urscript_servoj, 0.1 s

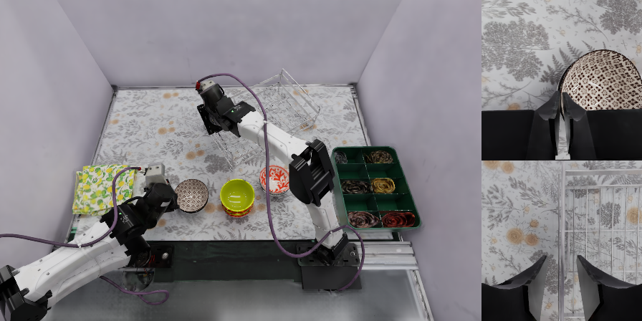R joints 44 122 111 -33 9 10, 422 71 164, 62 38 -68, 51 -86 -1, 36. L joints -47 37 23 -34 -31 -44, 184 203 89, 77 -7 -63, 7 -98 20, 4. Camera -127 -29 888, 48 1 -88, -1 -100 -1
servoj([0.7613, 2.1303, 1.9434, -0.5753, 0.1486, 0.1706]) # right
rq_move(149) # right
servoj([-0.8280, 0.6465, 0.4031, -0.5855, -0.5383, -0.7707]) # left
rq_move(244) # left

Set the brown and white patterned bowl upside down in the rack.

servoj([0.7474, 2.1150, 1.9979, -0.6518, 0.1209, 0.2074]) # right
rq_move(150) # right
servoj([-0.8244, 0.6606, 0.5202, -0.6927, -0.5422, -0.7734]) # left
rq_move(255) # left
